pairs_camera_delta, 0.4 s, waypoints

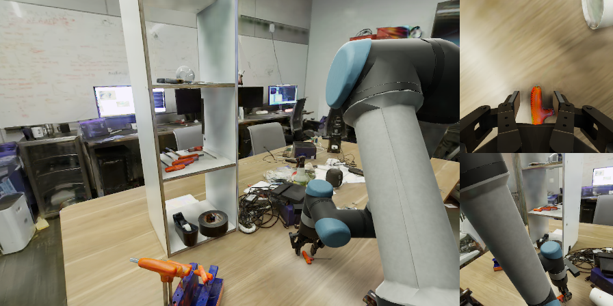R 277 359 819, 1 87 49, 100 -1 0, 44. Camera 613, -1 -96 -30

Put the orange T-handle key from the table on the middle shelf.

position x=+0 y=+0 z=+1 rotation rx=+0.0 ry=+0.0 rz=+0.1 grip=-40
